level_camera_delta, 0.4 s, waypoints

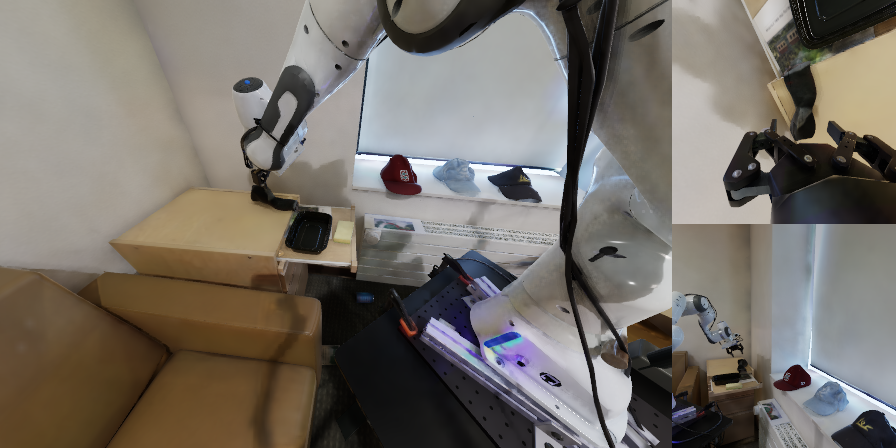R -228 341 680, -9 90 44, -48 34 -80, 85. Camera 480, 3 63 78, 100 -5 0

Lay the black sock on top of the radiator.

R474497493504490499501
